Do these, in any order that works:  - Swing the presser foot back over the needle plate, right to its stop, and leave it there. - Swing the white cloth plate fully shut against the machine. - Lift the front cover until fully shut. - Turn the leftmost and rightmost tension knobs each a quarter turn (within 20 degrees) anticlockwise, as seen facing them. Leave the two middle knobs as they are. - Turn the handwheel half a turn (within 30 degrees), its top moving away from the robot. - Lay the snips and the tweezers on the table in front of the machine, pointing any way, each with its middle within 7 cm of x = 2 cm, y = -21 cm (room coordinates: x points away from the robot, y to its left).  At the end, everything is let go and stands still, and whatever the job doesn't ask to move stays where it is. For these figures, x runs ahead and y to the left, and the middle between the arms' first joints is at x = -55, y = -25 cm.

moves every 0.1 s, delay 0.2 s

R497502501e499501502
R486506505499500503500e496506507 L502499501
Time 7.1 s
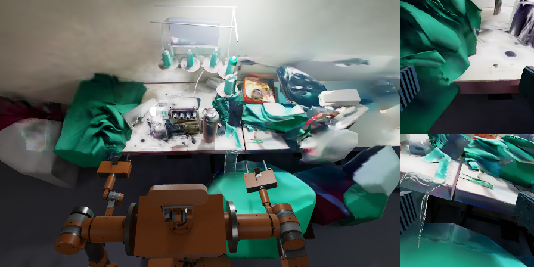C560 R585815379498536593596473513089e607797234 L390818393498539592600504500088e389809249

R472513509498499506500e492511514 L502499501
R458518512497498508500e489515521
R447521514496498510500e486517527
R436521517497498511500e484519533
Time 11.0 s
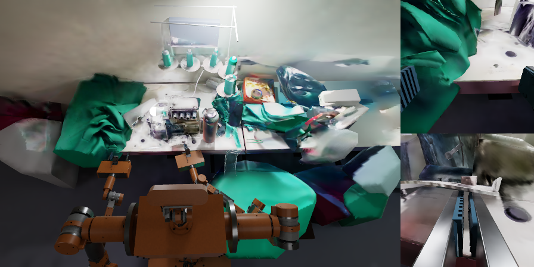C560 R482827417472519594596501529004e570810307 L390818393498539592600504500088e389809249

R497483526
R497486527
R498491523
R499495518
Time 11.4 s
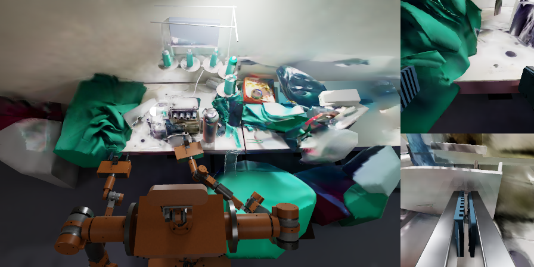C560 R481819425472518594596501529003e569807314 L390818393498539592600504500088e389809249

R499498511
R499498507
R500499503
hold
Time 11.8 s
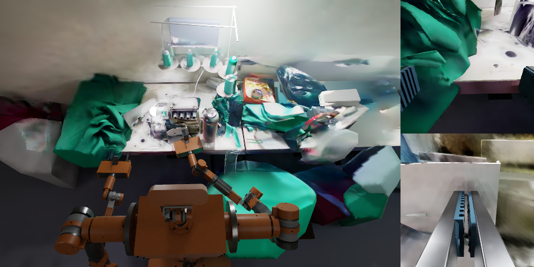C560 R480817433472518594596500529003e567805320 L390818393498539592600504500088e389809249

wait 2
R499499501
R500500501
R500500502
hold
R500500502
hold
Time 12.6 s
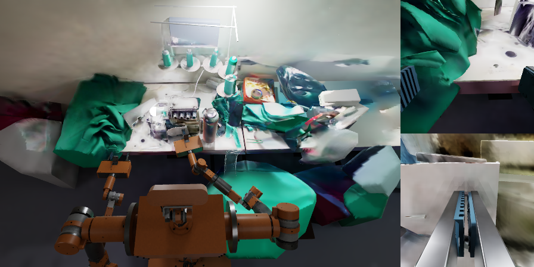C560 R480817434472518594596500529003e567804321 L390818393498539592600504500088e389809249

R500500501
R500500501
R500500502
R500500502
R499500502
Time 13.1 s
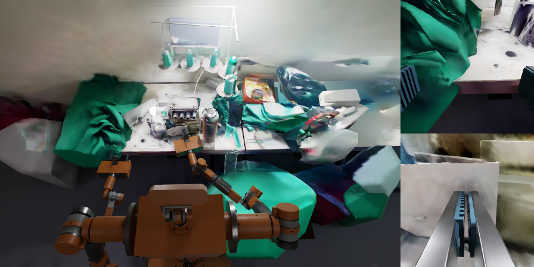C560 R480817434472518594596500529003e566804321 L390818393498539592600504500088e389809249

hold
R500500502
hold
hold
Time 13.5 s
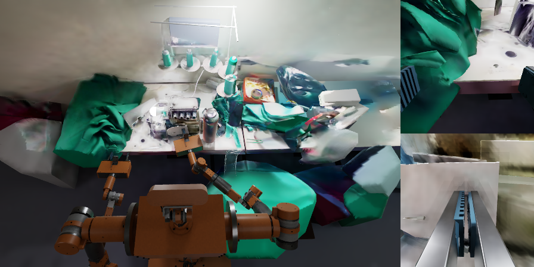C560 R479817435472518594596501528003e566804321 L390818393498539592600504500088e389809249

R500500500
R500500499
R501499499
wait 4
R500499494
R499498488
R502491481499501497500
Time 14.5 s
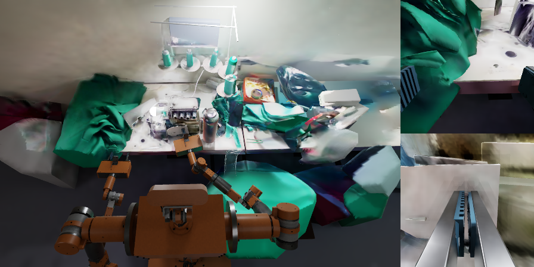C560 R479816435472518594596501529003e566804321 L390818393498539592600504500088e389809249

R505484476498501494500
R511472484495503483508
R518464493492506473508
R519456498492506471512
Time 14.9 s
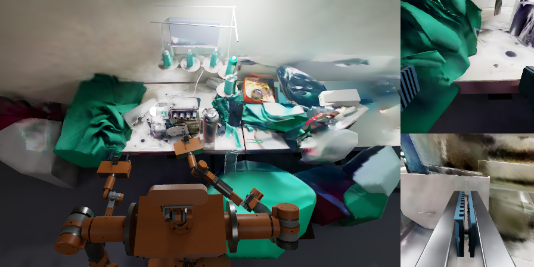C560 R482812427476524594596492526005e567805320 L390818393498539592600504500088e389809249

R518455499492506471508
R519454500492506471511
R519454500492506471508
R514464504493505477508
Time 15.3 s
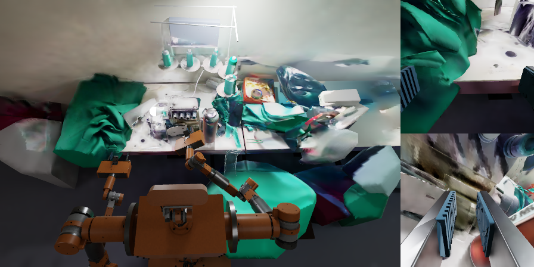C560 R491798426497540592588457521018e561799330 L390818393498539592600504500088e389809249

R509473508495504484500
R505487509498502492500
R501498508
R501502504
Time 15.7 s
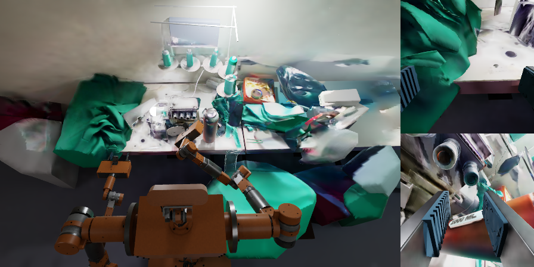C560 R497783428519546587569431521030e550786342 L390818393498539592600504500088e389809249

hold
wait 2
R500501502
R500502505
R501504511
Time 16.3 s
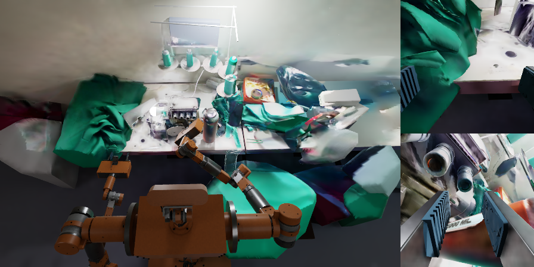C560 R497783429520545587569430520030e549785343 L390818393498539592600504500088e389809249

R501506515
R502506516
R502506516
R502504512
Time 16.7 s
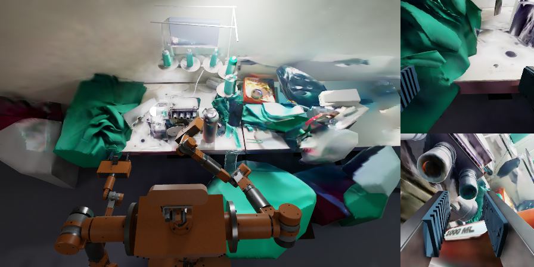C560 R497785434520546587569430521030e550784344 L390818393498539592600504500088e389809249

R502503507e496502496
R500501503500500500484e496503495
R500502500499500500484
R500500500500500500491
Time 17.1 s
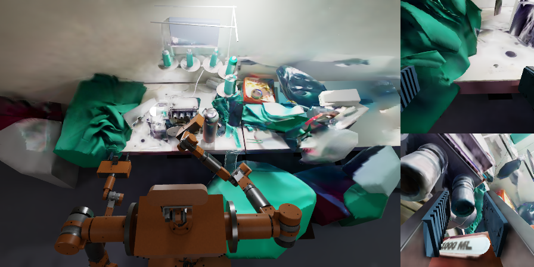C560 R498786439520545587569431520026e550784345 L390818393498539592600504500088e389809249

R500500500500500500494
R500500500500500500494
R500499500500500500494
R500500500500499496504
R500500500500497492500
R500499500499495483500
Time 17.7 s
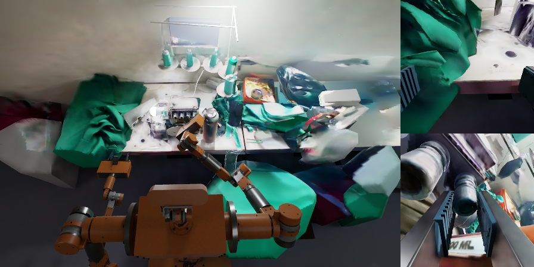C560 R498786439520546587569431521020e549784344 L390818393498539592600504500088e389809249

R501499500499493475500
R501498501499491471500
R501498501500491470500e502500501
R501498501500491469500e501504497
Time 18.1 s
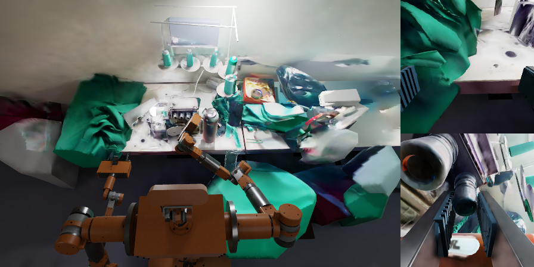C560 R499786439525539588544414526020e550782346 L390818393498539592600504500088e389809249

R500499500499491469500
R499499500499491469500
R500499500499491470500e506507496
R500498501499491469500e506511491
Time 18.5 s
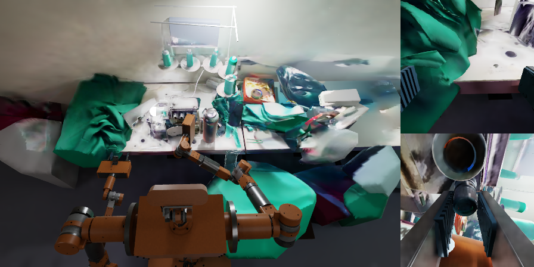C560 R499785439528527592496404529020e552783347 L390818393498539592600504500088e389809249

R500501500498491469500
R499500500499491471500
R500499501500492473500e511509495
R500499500500494481500e505513488
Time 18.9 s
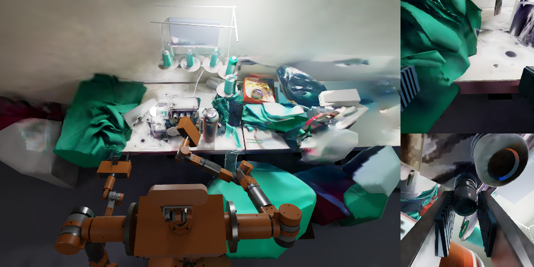C560 R499784439525515596450417526020e555785346 L390818393498539592600504500088e389809249

R500502499499497490500
R500501500499499495500
Re499503496
Re499504496
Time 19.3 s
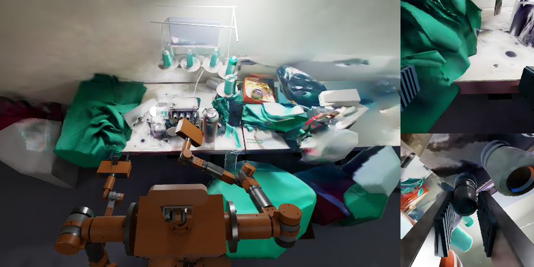C560 R498784439520510597430432521020e558787344 L390818393498539592600504500088e389809249

hold
hold
hold
R500500500500500500514
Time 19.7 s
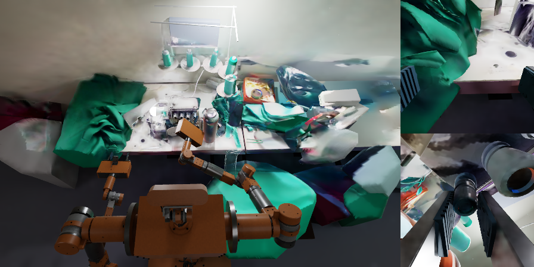C560 R498784439520509598428433521020e558788344 L390818393498539592600504500088e389809249

R500500500500500500508
hold
hold
hold
